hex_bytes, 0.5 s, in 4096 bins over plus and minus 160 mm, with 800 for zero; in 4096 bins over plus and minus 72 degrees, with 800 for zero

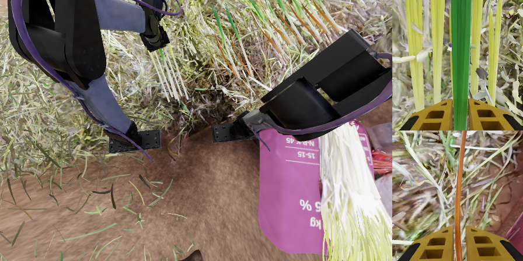R 457 477 289, 42 86 29, 55 2 -84, 7. L -148 507 504, -8 84 53, 93 -13 35, 11. Camera 655, 5 98 19, 100 -5 0

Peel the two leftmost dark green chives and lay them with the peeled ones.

68F949D4B7E57FE81BFAC6F770D9448058017FFEC2
